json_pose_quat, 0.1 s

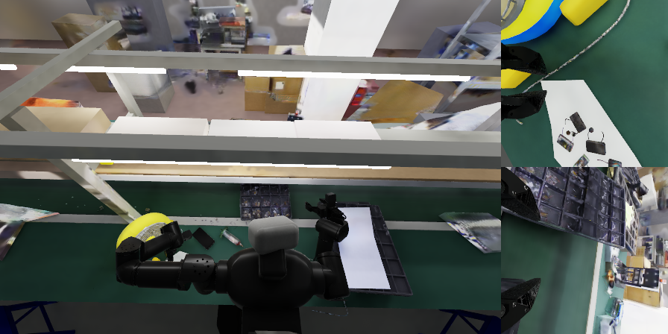R 483 -332 226, 78 22 -59, 27 -96 -1, 92. L 167 571 21, -21 27 -94, -80 -61 0, 25. Camera -111 77 1307, 62 -1 -78, 1 -100 2
{"right": {"position": [0.483, -0.332, 0.226], "rotation": [0.064, -0.883, -0.118, -0.450], "gripper": 0.092}, "left": {"position": [0.167, 0.571, 0.021], "rotation": [0.077, -0.882, 0.438, 0.156], "gripper": 0.025}}

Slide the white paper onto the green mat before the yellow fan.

{"left": {"rotation": [0.078, -0.882, 0.438, 0.156], "gripper": 0.028}}
